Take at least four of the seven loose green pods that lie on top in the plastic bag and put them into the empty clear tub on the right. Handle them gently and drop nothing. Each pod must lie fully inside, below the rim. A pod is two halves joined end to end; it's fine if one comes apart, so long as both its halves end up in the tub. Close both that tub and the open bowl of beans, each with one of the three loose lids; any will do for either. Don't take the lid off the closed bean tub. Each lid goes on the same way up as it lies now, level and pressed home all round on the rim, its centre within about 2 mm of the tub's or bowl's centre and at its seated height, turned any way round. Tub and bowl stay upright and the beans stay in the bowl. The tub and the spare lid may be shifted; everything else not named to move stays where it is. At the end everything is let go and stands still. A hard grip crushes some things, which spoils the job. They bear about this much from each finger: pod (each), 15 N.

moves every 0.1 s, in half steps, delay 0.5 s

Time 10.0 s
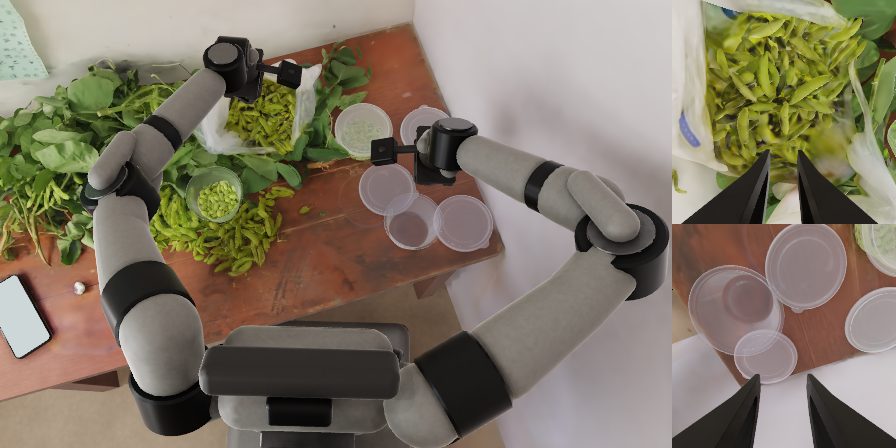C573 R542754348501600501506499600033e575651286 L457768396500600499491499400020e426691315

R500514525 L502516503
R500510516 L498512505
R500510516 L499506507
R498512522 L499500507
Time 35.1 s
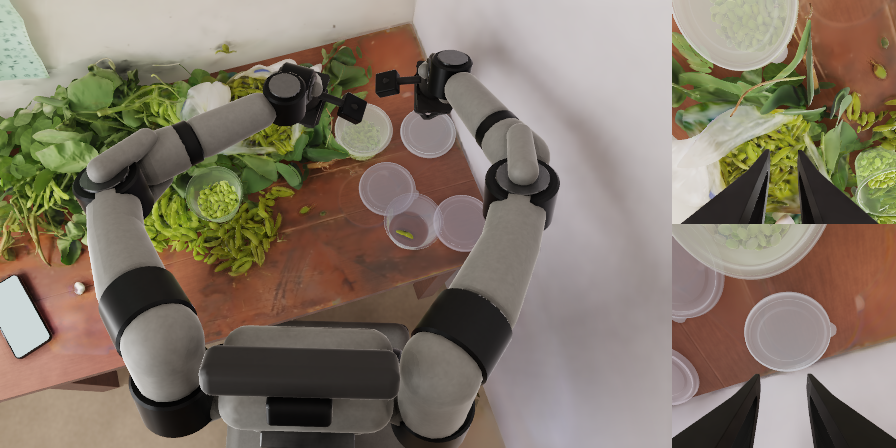C573 R546768389501600501504499600033e557675309 L487757379501600505471505404020e426685314

L476504523
L477504524
L476504523502498499500
L478506522
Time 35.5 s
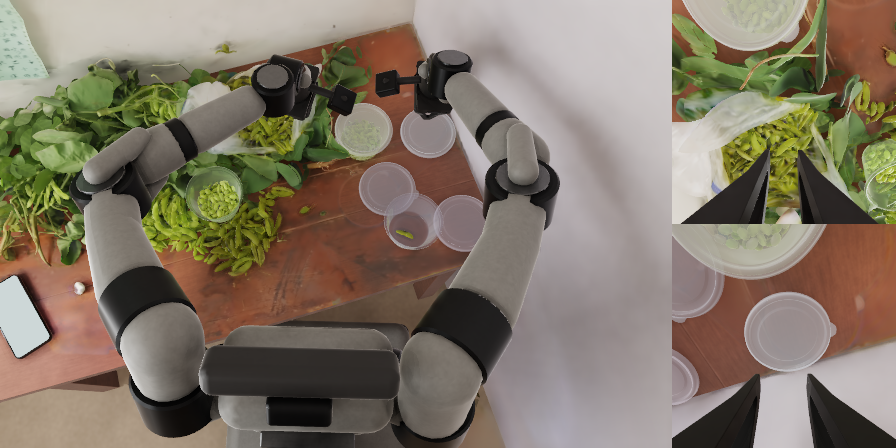C573 R546768389501600501504499600033e557675309 L482758383502600505472505404020e425685314

L478506522
L476506523503500501500
L478504522
L479504523503498501500
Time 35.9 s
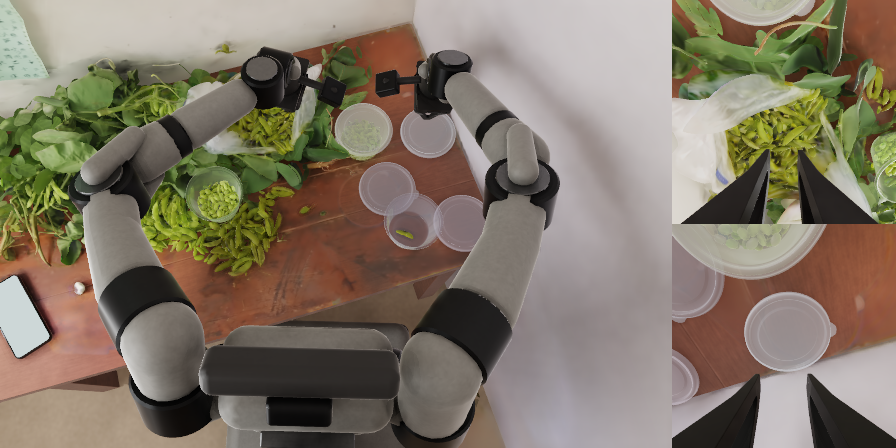C573 R546768389501600501504499600033e557675309 L478758387502600506474506404020e425685314

L479504523
L480506522
L485506522
L484506520
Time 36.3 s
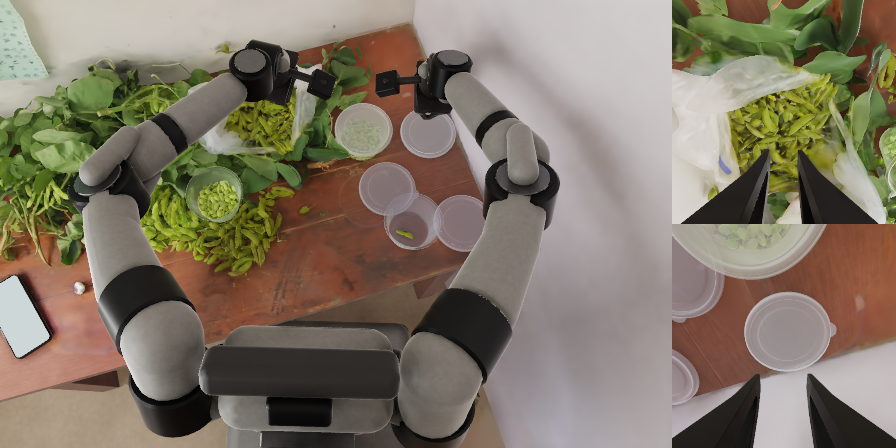C573 R546768389501600501504499600033e557675309 L473758391502600506475506403020e424686314

L481506520502500499500
L483506519
L484508520502498499500
L486508519
